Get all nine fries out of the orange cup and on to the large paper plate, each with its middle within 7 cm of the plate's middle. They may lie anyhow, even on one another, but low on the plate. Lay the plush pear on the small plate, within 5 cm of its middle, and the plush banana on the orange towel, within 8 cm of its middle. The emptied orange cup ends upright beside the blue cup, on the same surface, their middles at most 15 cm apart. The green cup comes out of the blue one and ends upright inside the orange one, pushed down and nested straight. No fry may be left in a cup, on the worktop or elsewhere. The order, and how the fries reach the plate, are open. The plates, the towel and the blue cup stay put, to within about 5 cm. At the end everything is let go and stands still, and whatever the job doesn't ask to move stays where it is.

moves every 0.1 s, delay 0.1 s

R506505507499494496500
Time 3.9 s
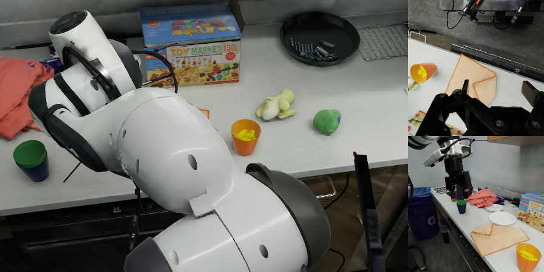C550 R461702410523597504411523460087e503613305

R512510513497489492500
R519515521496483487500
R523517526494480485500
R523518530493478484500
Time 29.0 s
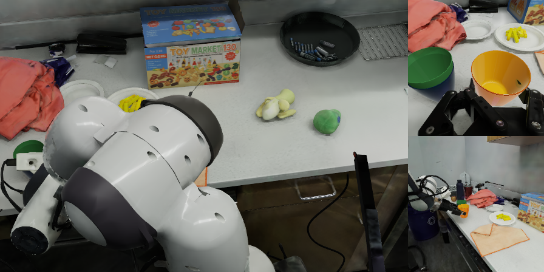C550 R414740428498550587600502502069e479617335

R506511494
R505511495
R504511495
R502508496
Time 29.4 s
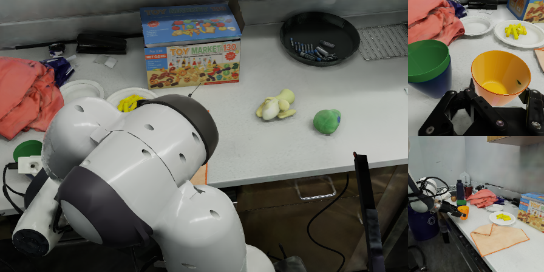C550 R415743428499551586600500502069e477618336

R501505496
R500502497
R500500497
R500500497
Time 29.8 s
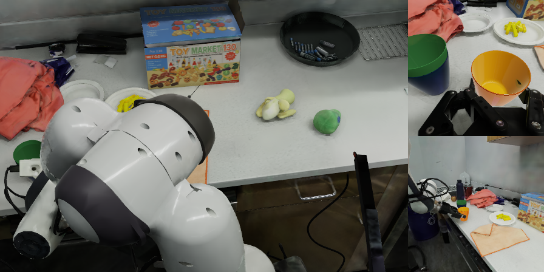C550 R416745427500551586600499501069e476619337

R500500497
R500500497
R501500498
R502500499
R503500499
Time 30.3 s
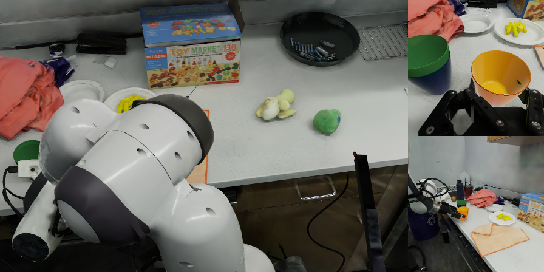C550 R415745427499551586600499501069e476619337

R503501499
R503501499
R502500499
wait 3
R501499500500501500519
R501499500500501500519
R501500500500500500519
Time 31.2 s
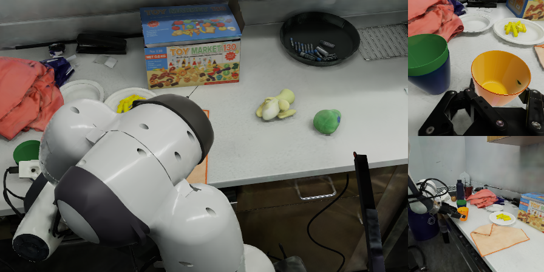C550 R416745427500551586600499501072e476619337

R501500499500500500513
hold
hold
hold
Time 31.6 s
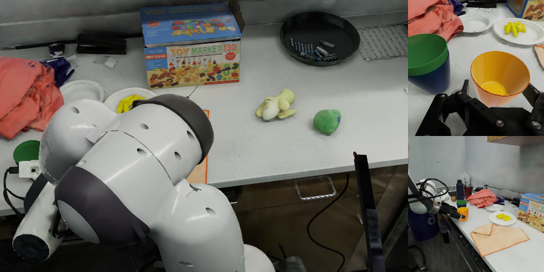C550 R416745427500550586600499501088e476618336

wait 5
R500486497497502504500
R500473493494504507500
R499456488489506511500
R499442484485507514500
R497442486483507515500
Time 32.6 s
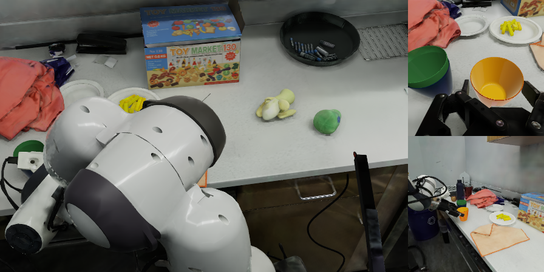C550 R415739425502556583600507494088e481616333

R495448488482508516500
R492464492482508516500
R488478496482509515500
R485489501481509514500
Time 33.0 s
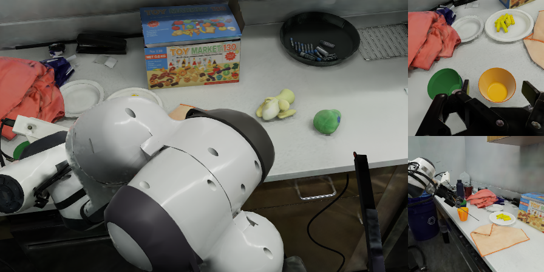C550 R414724422500569572595522479088e494613325

R480494506481510514500
R476495510482511514500
R474496512483511513500
R471498511483512512460
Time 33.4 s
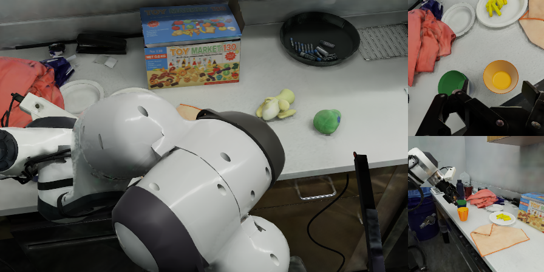C550 R412721421499582558587530460088e496613324

R469500511482512511460
R468502511482513510460
R469502510482513508460
R469503509483514507461
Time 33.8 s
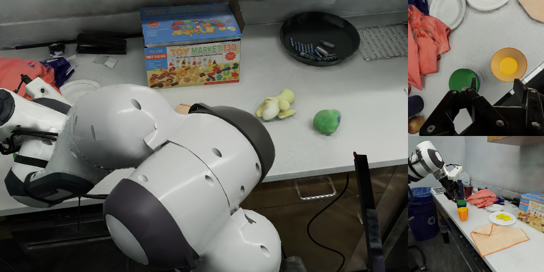C550 R406720421495591542575531441060e493613327

R469504509483513506471
R475504509488509504481
R477504509490508502491
R480504509491507501500
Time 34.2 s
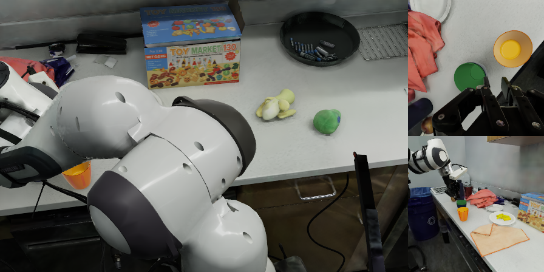C550 R400720421493596528563526426026e487614331

R480504508491507501500
R480503508491506502500
R481503508492506502500
R482503508492506501500
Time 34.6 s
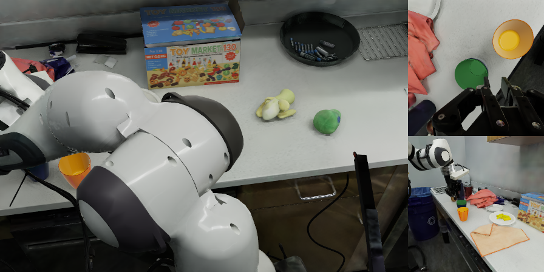C550 R396721420492598519555520419026e484616333

R484503509493505501500
R487503510495504500500
R490503511
R492503510
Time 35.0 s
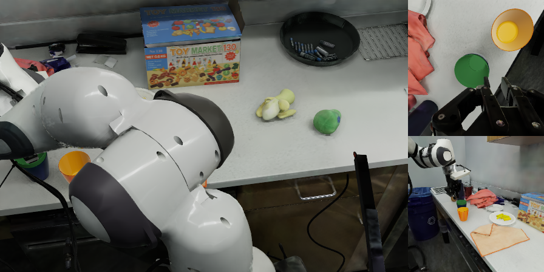C550 R394721420492599513550515415026e481617335

R493503510
R494502509
R495502508
R496502505
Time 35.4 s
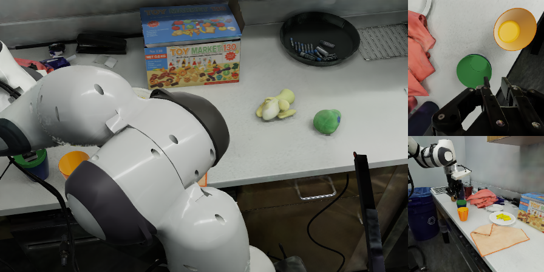C550 R393721421492599512549514414026e480617336

R497501502
R498500500
hold
R501499499
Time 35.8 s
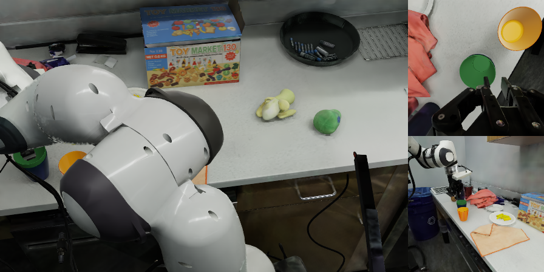C550 R391722423493599512549514414026e478618337

R501499499
R502499499
R502499499
R502499499
R501499499
R501499498
R501499498
R501499498
R501499498
R501499498
R501500498
hold
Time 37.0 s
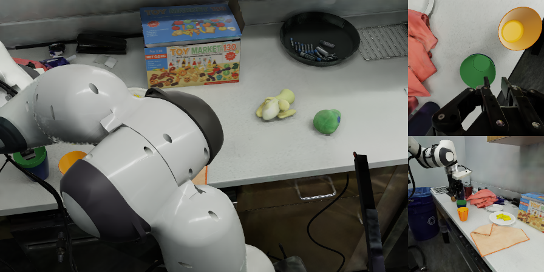C550 R391721423493599512550514414026e478618337

hold
hold
hold
hold
hold
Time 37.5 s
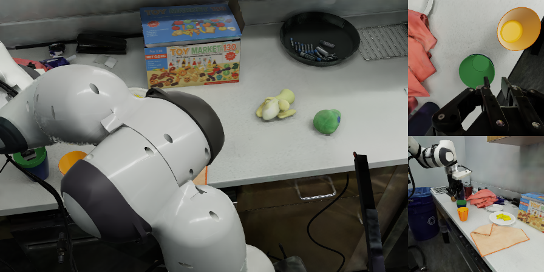C550 R392722422493599512550514414026e478618337

R500511501
R501523502
R500529503
R498531504
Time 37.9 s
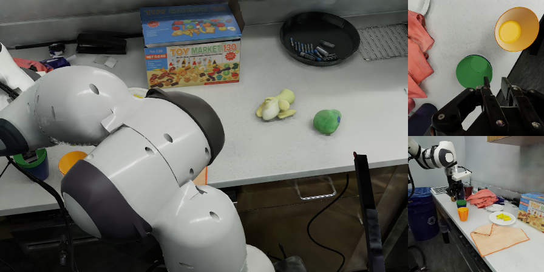C550 R393724421493599511550513414026e478618337

R496527506
R495522507
R495514507
R495509507
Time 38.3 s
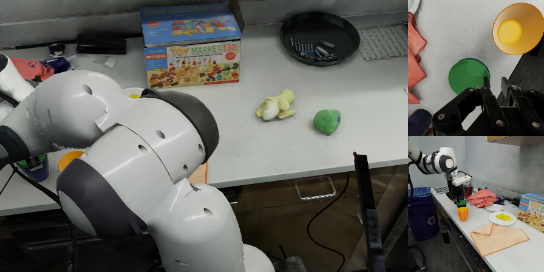C550 R393731421494599511550513414026e477619338

R495506507
R495504507
R495504507
R496504506
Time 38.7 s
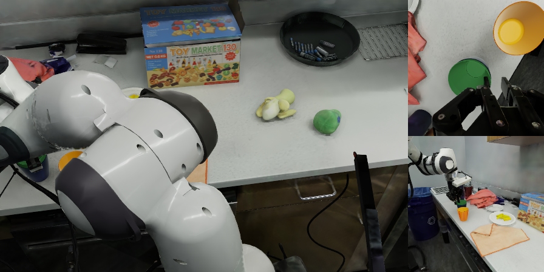C550 R393731421493599511550513414026e476619339

R497504505501500501474
R497502504501500500474
R498501502500500500476
R499499501500499500486
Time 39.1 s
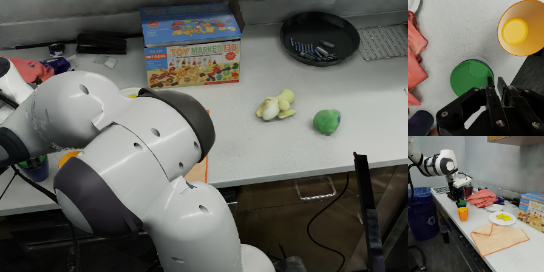C550 R392733422492599512550514414008e475619339

R499498501
R499498501
hold
hold
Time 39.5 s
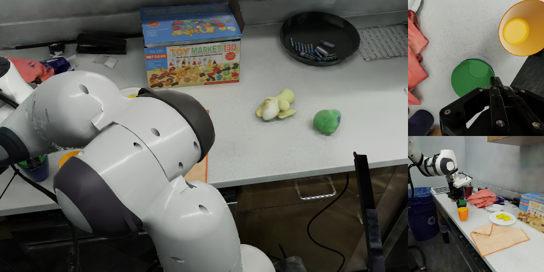C550 R392733423492599512550515415003e475620340

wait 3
R501491499
R501482499
R501464499
R503449498
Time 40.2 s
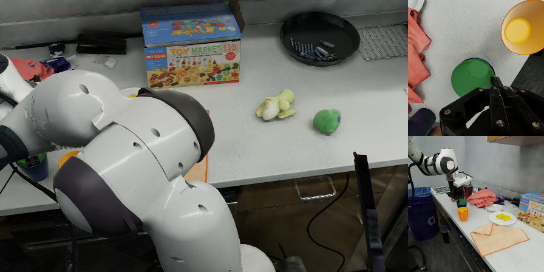C550 R391731423492599512550515415003e476619339

R504441497
R506439496
R507457495
R507476496
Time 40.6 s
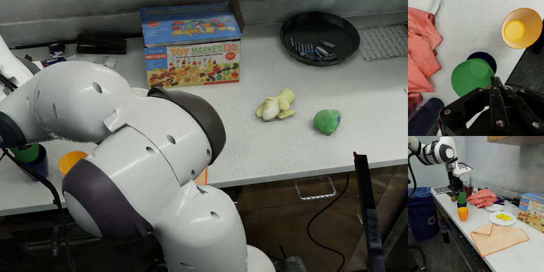C550 R390715424491599512550515415003e479618337

R507492496
R506500497
R506501497
R506500498
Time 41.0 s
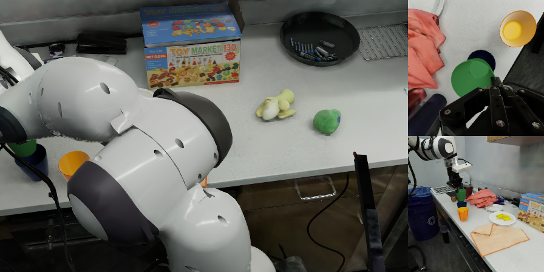C550 R391711423491599512550515415003e481617336

R505500498
R504500499
R504499499
R503499499
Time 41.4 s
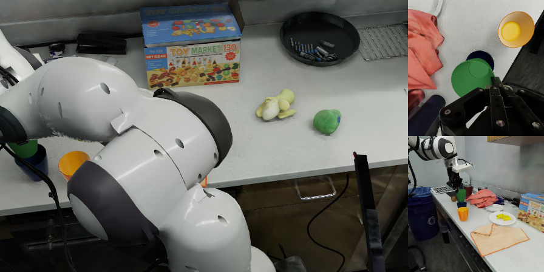C550 R391711423492599511550514415003e481617336

R503499499
R503499499
R503499499
R502499499
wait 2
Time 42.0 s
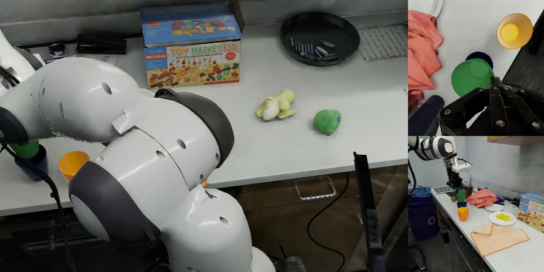C550 R392711423492599512551514415003e481617335

hold
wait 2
R510500499
R521500496
R533500494
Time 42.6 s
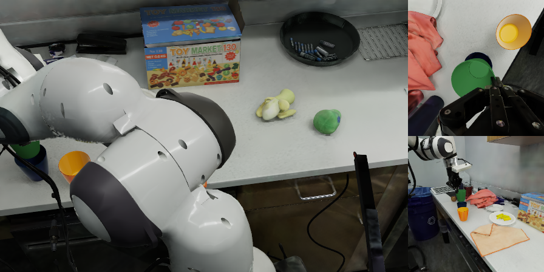C550 R393711422493599512551514415003e483616335

R541499492
R544499490
R545499490
R545500489
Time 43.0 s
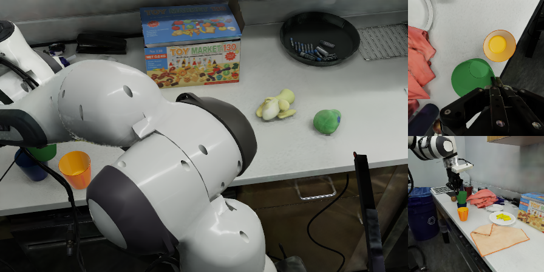C550 R404712420494599511549513414003e489614331

R545500490501498502497
R538510492501498502497
R531519494501498502497
R518527496501498502497
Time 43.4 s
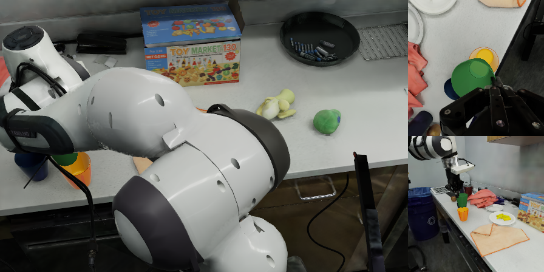C550 R417713417494599511549513413003e497613325

R509532499501498502497
R502530502501497502497
R500527504501497501497
R498525507
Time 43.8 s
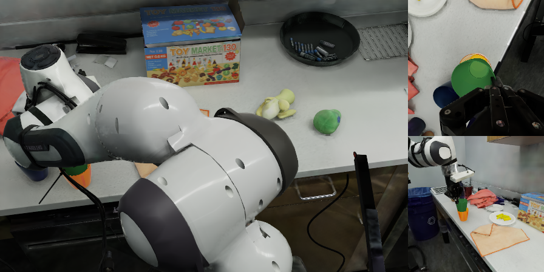C550 R421721415493599511549513414002e498612324

R498523508
R498518509
R498516509
R498513509
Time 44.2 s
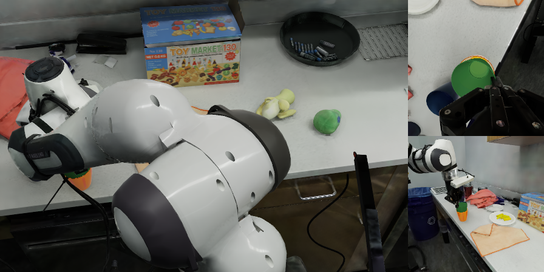C550 R421727415494599511549513414002e496613326

R498513509
R498512509
R498512508
R498512508
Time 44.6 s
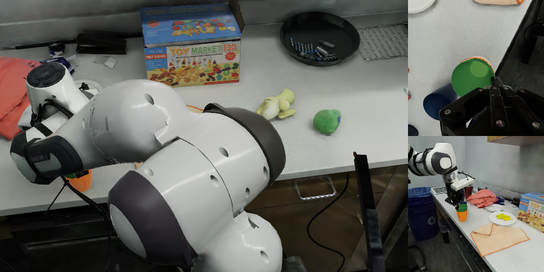C550 R421730415494599512549513414002e495613327

R498510508
R498507508
R498505509
R498503509
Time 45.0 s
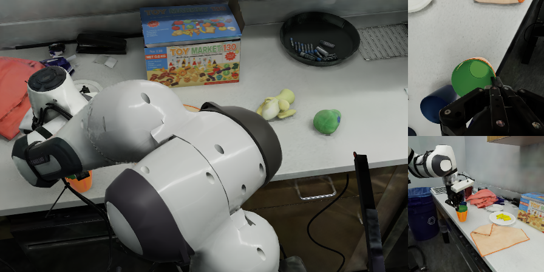C550 R421732415494599512549513414002e494613328

R498503509
R498502507
R497502505
R496501502
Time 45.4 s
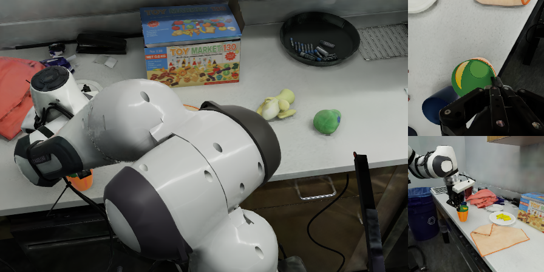C550 R422732416493599513550514415002e494613328

R496501501
R496501500
R497501499
R497501498
